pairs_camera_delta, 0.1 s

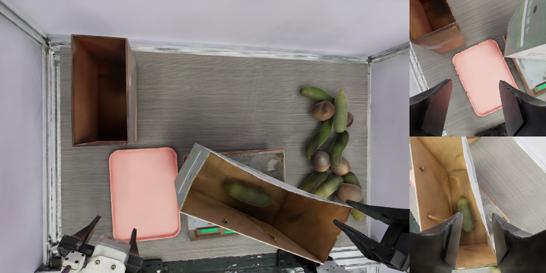R 265 145 460, -79 -50 35, 58 -80 16, 40. L -163 167 452, 18 -72 67, 91 37 16, 65. Camera 852, 17 1 -99

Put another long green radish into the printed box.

R: position x=+23 y=-13 z=+16 rotation rx=-7.3 ry=-1.5 rz=+5.2 grip=+1 | L: rotation rx=-0.1 ry=+0.1 rz=+0.0 grip=+1
